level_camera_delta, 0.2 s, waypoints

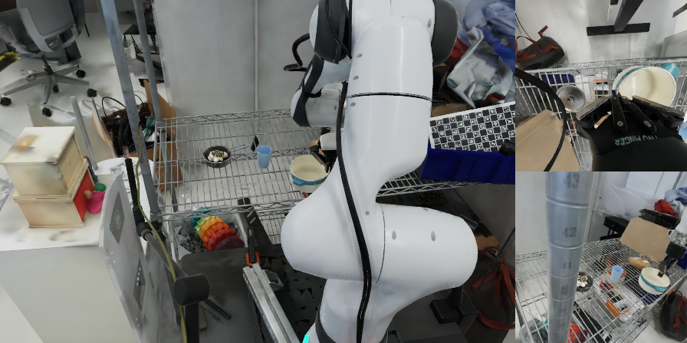R 223 796 961, 0 100 0, -99 0 -10, 4. Camera 858, 0 64 76, 100 0 0

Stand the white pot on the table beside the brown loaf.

R500516502500500500532
